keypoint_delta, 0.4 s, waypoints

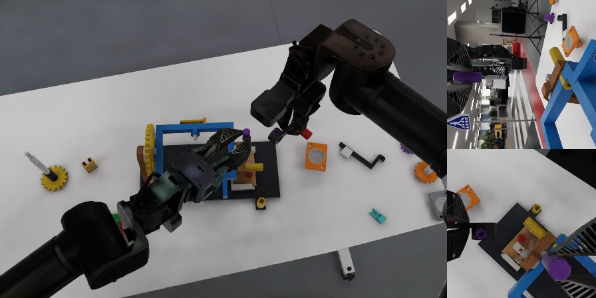R 139 901 403, -4 99 -12, -72 5 69, 7. L 40 821 349, 68 29 68, -71 2 70, 14. Camera 1099, 0 93 37, 100 0 0

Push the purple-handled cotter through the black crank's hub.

R492514498502502515506500498 L479537471501493499484494519
